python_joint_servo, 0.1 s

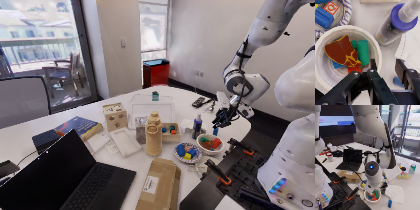R joints -53 25 18 -145 107 164 -6, 355 -210 148, 44 16 -88, 62 -76 17, 34. Camera 44 530 667, 65 -60 -48, -67 -74 1
arm.servo_j([-0.923, 0.442, 0.312, -2.526, 1.862, 2.868, -0.096])
arm.gripper.move(0.034)

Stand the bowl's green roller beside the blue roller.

arm.servo_j([-0.742, 0.441, 0.239, -2.484, 2.313, 2.962, -0.418])
arm.gripper.move(0.035)
